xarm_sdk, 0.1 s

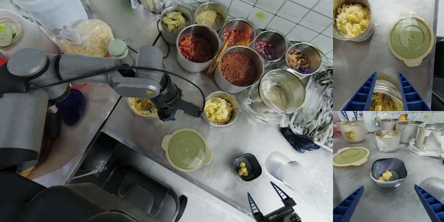R 279 -396 68, 57 74 -36, 79 -61 0, 100. L 371 45 158, 1 -37 -93, -100 -8 2, 41. Camera 223 4 839, 20 11 -97, 49 -87 0
right.set_servo_cartesian([278.8, -395.5, 68.4, 179.7, -69.2, 52.4])
right.set_gripper_position(843)
left.set_servo_cartesian([370.6, 45.4, 157.7, 178.9, -21.7, -85.1])
left.set_gripper_position(348)

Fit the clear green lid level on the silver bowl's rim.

right.set_gripper_position(850)
left.set_servo_cartesian([363.7, 25.9, 138.4, 178.0, -20.1, -83.8])
left.set_gripper_position(355)
